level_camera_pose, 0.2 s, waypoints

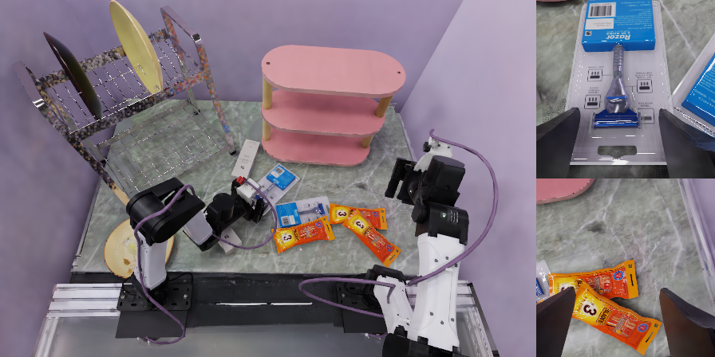R 374 696 405, 19 59 78, 97 0 -24, 74. L -14 910 478, 65 25 72, 74 0 -67, 70. Camera 941, 2 85 52, 100 -2 0
R594674351519559578597500476074 L497728369565525572574500433070

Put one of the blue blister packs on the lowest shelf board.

R594674351519559578597500476075 L496729369564527572575500434070
